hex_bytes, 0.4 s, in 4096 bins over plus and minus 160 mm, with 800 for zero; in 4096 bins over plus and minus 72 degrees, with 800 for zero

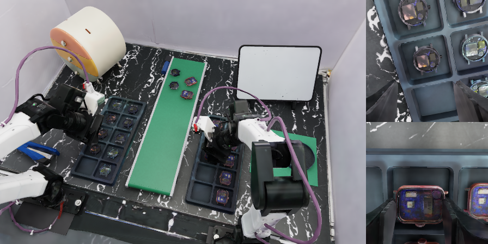R 97 852 442, -62 77 15, 24 1 97, 44. L -305 790 472, 21 88 44, 90 1 -44, 54. Camera 888, 0 83 55, 100 0 0

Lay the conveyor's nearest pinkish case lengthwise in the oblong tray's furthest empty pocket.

7F380380D800800800BE0800800800800800800648
